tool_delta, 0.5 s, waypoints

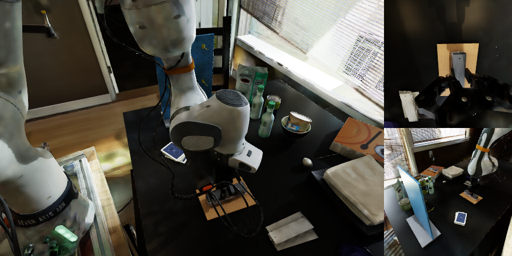R 78 580 372, 0 100 0, -31 0 95, 31. Camera 626, -2 65 76, 100 2 0

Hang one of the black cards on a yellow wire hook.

R503516461490510510469
